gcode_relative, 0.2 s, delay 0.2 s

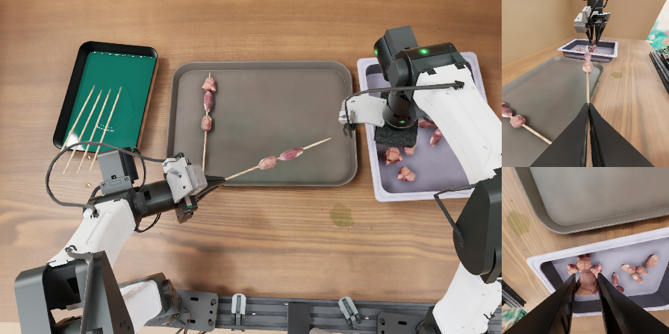R 360 -147 104, -3 -6 -100, 100 -8 -2, 30. L 236 170 105, 43 -84 -33, -89 -46 0, 3. Camera 32 53 880, 29 7 -95, 11 -99 -4

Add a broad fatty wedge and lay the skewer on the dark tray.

T1 G91 G1 X-3.3 Y22.9 Z0.3 A0.3 B-0.2 C1.9 S26.8
T2 G91 G1 X0.0 Y0.0 Z0.0 A0.0 B0.0 C0.0 S0.0
